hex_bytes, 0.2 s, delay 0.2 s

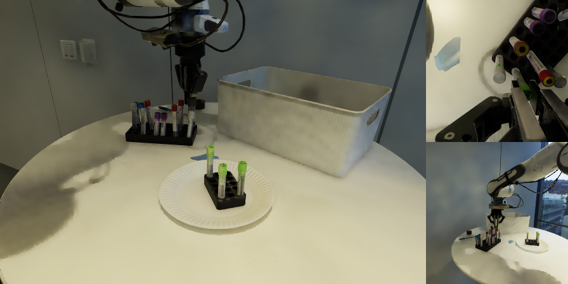R -54 234 728, -1 100 -1, -52 1 86, 15. Camera 346, 1 44 90, 100 -3 0

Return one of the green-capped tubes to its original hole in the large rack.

8027F9802800800800FFF
